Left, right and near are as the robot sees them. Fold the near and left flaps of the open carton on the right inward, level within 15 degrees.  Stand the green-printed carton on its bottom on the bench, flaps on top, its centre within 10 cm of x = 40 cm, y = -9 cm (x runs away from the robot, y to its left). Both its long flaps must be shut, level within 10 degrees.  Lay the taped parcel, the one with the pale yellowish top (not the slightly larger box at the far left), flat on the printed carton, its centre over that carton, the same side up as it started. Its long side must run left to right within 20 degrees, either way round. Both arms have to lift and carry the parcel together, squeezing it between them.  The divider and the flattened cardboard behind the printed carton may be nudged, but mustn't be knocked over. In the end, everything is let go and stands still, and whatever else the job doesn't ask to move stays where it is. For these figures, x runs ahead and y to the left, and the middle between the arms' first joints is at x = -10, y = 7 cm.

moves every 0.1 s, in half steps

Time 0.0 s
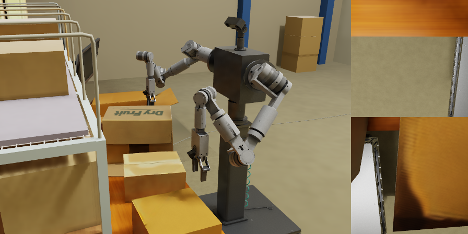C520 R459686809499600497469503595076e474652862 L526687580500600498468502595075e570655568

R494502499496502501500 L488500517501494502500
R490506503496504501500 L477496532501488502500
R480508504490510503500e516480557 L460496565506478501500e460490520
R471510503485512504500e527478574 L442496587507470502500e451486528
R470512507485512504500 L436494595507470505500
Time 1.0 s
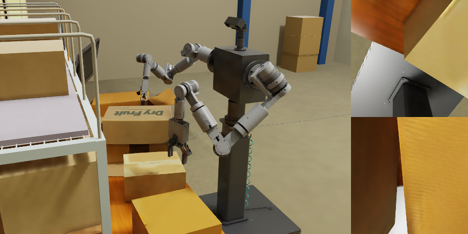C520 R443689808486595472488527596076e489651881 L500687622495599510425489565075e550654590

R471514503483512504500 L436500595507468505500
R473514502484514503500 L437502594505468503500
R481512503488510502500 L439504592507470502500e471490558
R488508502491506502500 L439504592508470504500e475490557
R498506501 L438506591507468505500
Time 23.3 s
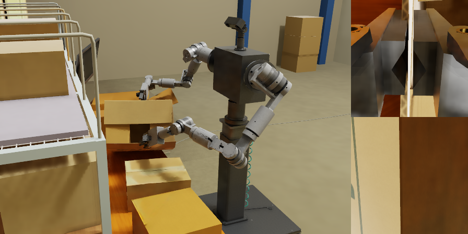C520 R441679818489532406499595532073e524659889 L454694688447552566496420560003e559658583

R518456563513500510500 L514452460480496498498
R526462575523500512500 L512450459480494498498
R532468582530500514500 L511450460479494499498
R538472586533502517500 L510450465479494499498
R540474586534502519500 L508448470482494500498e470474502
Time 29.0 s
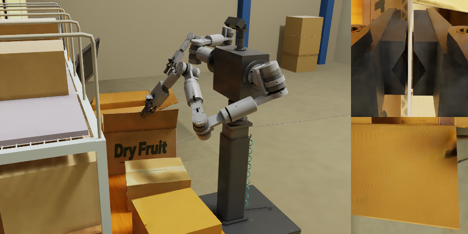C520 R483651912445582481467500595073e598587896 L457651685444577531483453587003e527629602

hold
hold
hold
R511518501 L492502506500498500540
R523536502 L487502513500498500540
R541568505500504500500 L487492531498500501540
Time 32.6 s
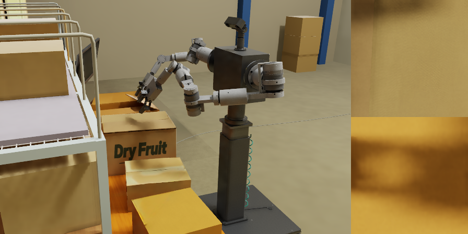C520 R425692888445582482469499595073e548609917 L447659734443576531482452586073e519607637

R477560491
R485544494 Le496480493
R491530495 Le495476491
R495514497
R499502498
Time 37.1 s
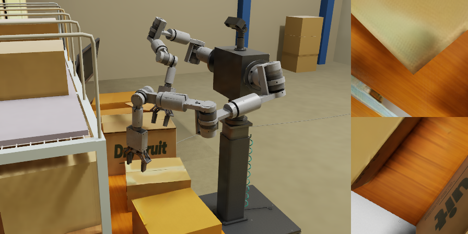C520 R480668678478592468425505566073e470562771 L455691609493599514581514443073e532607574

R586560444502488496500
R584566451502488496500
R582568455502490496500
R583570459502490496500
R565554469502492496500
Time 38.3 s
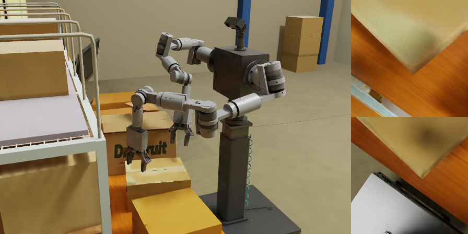C520 R504689664486594468419507558073e481582754 L455692609493599514581514443073e532608575

R505540512503500497500 L484530484
R507554518505498496500 L478542477
R509564521506498495500 L475550476
R507566518506500498500e496562501 L476552478
R507564515506500498500e497566503 L478552480
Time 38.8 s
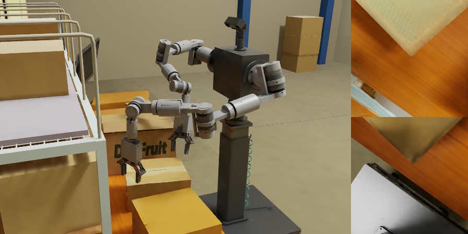C520 R505704668488595472418507557073e481592754 L449703602493599513581514443073e529612581

R505562509 L483552488500498500500
R501558502 L487550497
R501550494 L493548504
R497548490 L497546505
R494532484e511544501 L502536512
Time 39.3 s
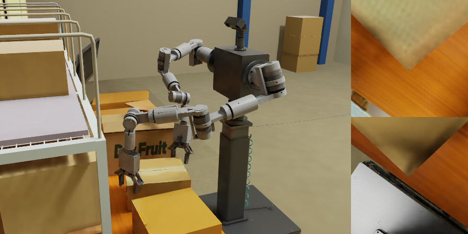C520 R505717667489596473418507557073e483603753 L446716601493599513581514444073e527617590

R490516482e508538501 L506524516
R491508486 L507512512
R494502489 L508504509
R498500494 L504500505
hold
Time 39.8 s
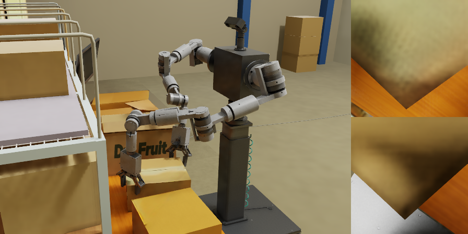C520 R502718664488596473418506557073e485607753 L448718604493599513581513443073e528618589

hold
hold
R502500499502500499495 L501502504500500500495
R503500497502500499495 L502502509500500500495
R502500496499500498495 L502500506500498500495
R499500496499500498491 L500500503500500500491
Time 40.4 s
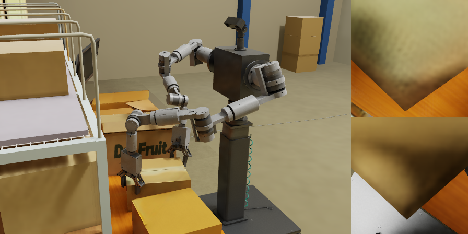C520 R503719664489596473418507557069e485608753 L448718604493599512582513444069e528618588

R499500496500500500491 L500500503500500500491
R499500496500500500491e503518503 L503500503500500500491
R497500497500500500491e499520506 L503500503500500500491
R499500496500498500491 L501500504500500500491
R497492497500498500491 L501494504502500499491
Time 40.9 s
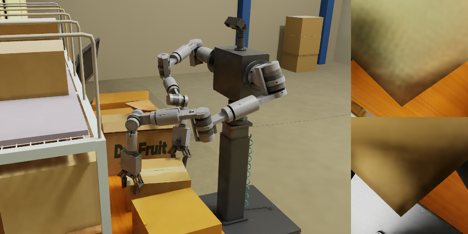C520 R504719664490596474418507557059e485610753 L448718604492599512582513444060e528618587

R499486498498500501491 L501488504502500499491
R502472499500500500491 L503472503500500500491
R497458497500500500491 L503458503500500500491
R495448494498502501491e487486506 L501450502500500500491
R493446495498500501491e487486506 L500448503502500499495
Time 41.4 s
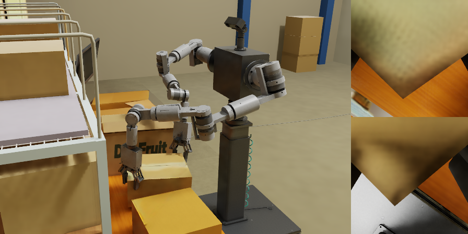C520 R506711665491596475418507556052e484607754 L448710603493599512582513444053e529615584

R493456495498500501491 L501458502502500499491
R493464495498500501495 L501466504500500500495
R495480497500500500495 L503482503500500500495
R495492497500500500495 L503496503502500499495
R495498497498502501506 L501500504502500499506
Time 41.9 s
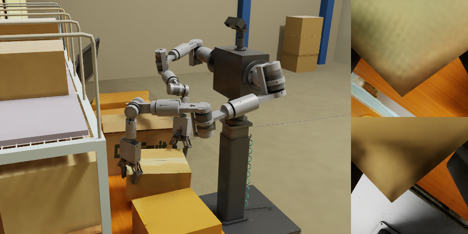C520 R505705665491596475418507556050e482604754 L447703603492599512582513444052e529611583

R496498495 L501500504
R496498495 L503500503
R493498495 L504500505
R495498497 L503500503
R496498495 L503500503
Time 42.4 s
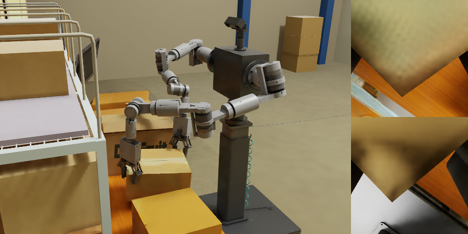C520 R505705665490596475418507557050e482604754 L447703603492599512582513444052e528611583

R496498495 L503500503
R495498497 L501500504
R495498497 L502500506
R496498495 L504500505
R496498495
R493498495
R495498497 L501500504
R495480497 L501482504
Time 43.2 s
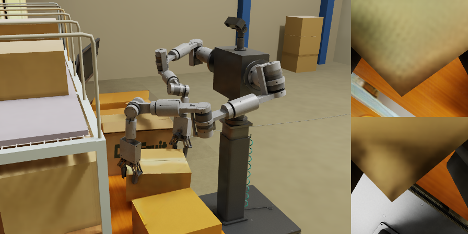C520 R505705665490596475418507557050e482603754 L448703603492599512582513444052e529611583

R494464499500498500500 L502466506500498500500
R490432503 L507436505
R487406506498496501500 L505408506502498499500
R482390513497494500500 L503392510503494500500
R480382519497492500500 L506386513503492500500
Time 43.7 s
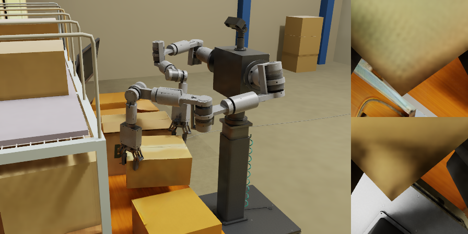C520 R504684668492596474415507553050e476591758 L449683604492599512584513448052e529602579

R473382527498490501500 L508384516500490500500
R470382536498488501500 L509384521500486500500
R463384544498484501500 L510386525502484499500e494456505
R462386548498482501500 L513388528502482499500e493458511
R456392557498480501500 L517396536503478500500
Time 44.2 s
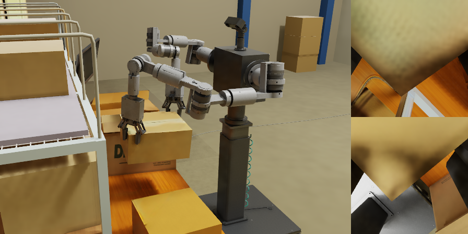C520 R496655681496596474408506540050e465575771 L452654610491599511591513461051e528589579

R452398564497476500500 L518402540503476500500
R437420578497470500500 L524424550503470500500
R428440591497466500500 L528442562503466500500
R425464594497464500500 L532466570503464500500
R422480591497462500500 L536484574503462500500
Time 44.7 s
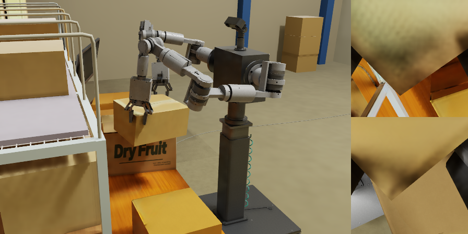C520 R480640705504597474401506509049e452569797 L459639623488599509599513492051e527583581

R421490587499462498500 L537494579503462500506
R423494582499462498500 L535498583503464500500
R425496578497464500500 L536500587503464500500e483512535
R424496574496464498500 L536500593503464500500e479512544
R425496570497462497500 L536500600504464502500
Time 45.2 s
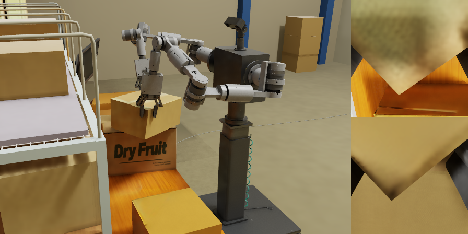C520 R459640728513597478404506473049e445574819 L469639644486599504595512529050e524584589

R426496567499464498500 L535498604504464502500
R429496562497464500500 L533498608504464502500
R431494558496462498500 L532498611503464503500
R433494553497462497500 L531500615503464503500
R434496549499464498500 L529498619503464503500
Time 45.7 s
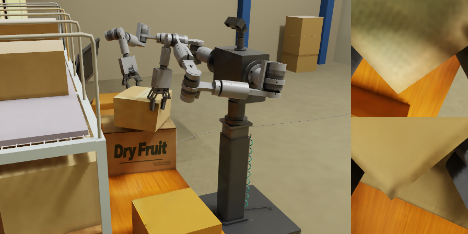C520 R439639746520597484420507440049e445576827 L479639672484599500578513561050e519581608

R438498547499464498500 L527500623504466502500e488494614
R442498543497464497500 L526500624504468502500e495496619
R452506533497468497500 L519510614501470502500
R459514526499472498500 L516516604501474502500
R471522519499478498500 L509524583503480503500
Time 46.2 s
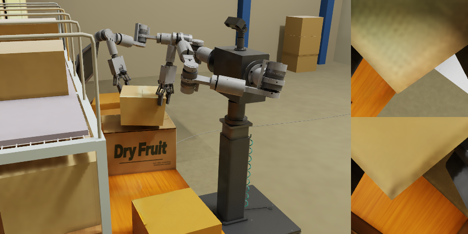C520 R424642758525596491442508419049e445576824 L485642699484599495556513582050e518580634

R479528512499484498500 L504530567503486503500
R491530502499492498500 L499532540501494502500
R502528496 L498530520
R506518495 L498522510e501494494
R508512494 L495514509e501486492
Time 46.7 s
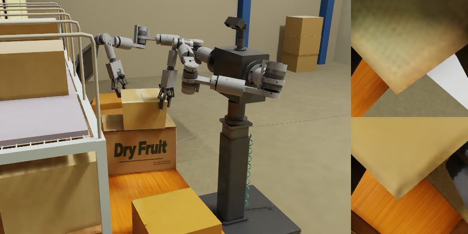C520 R421648759524597492446507416049e444578823 L486649704484598494551514585050e519581640

R506504492 L494504508
R508500494 L495502509
R508498494 L495500512
R508498494 L495500512
R506498495 L495500512
R506498495 L495500512
R508498494 L495500512
R508496494 L495500512
R506496495 L493500511
R506498495 L493500511
R508498494 L495500512
R508498494 L496500511
R508498494 L493500511
R506496495 L493500511
R506496495 L495500512
R506498495497498497526 L496500511503500503525
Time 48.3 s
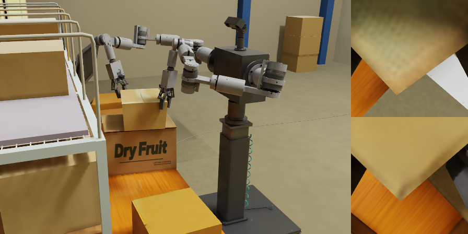C520 R421649759524597492446506416052e444579823 L486650704483598494551514585053e519580640

R505498496499498498526 L498500507503500503525
R500496497499500498520 L501500504503502500519
R493496501 L507500496
R485498507 L514500491e500484484
R481500511 L521500488e499482480
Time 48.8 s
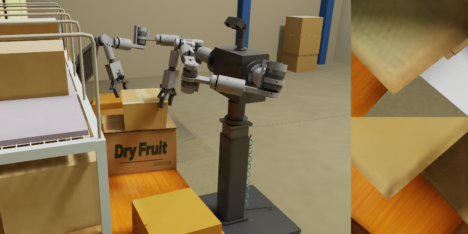C520 R421649759526596491447506415074e444579823 L487649705482598497552512585074e518579638

R476476515495500507500 L524476485
R472454516490500516500 L527454483
R472434516488500520500 L524434482
R474424516490500519500 L522424482
R476414515490500519500 L520416483
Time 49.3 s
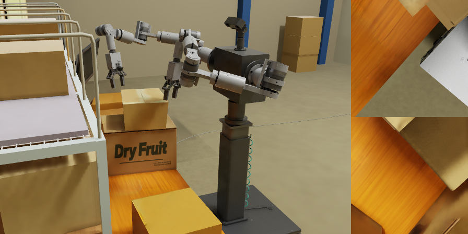C520 R414635763512598484448492415074e445572833 L494635701482598497552512584074e519571634

R477410514490500519500 L518410485
R485428510492500515500 L512430490
R489450506493500511500 L508450494
R495476504497500505500 L505476496
R498492501 L502494499
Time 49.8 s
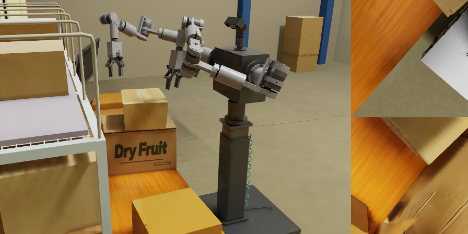C520 R411621765502598478449482416074e447566839 L496622699482598497552512585074e522562633

hold
hold
hold
hold
hold
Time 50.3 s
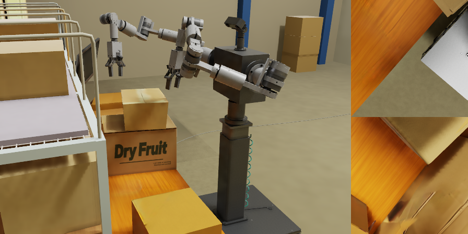C520 R411621765502598478449482416074e447566839 L496622699482598497552512585074e522562633

hold
hold
hold
hold
hold
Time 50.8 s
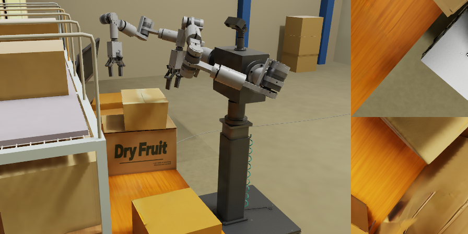C520 R411621765502598478449482416074e447566839 L496622699482598497552512585074e522562633

hold
hold
hold
hold
hold
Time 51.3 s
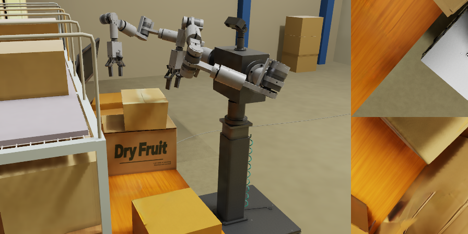C520 R411621765502598478449482416074e447566839 L496622699482598497552512585074e522562633

done
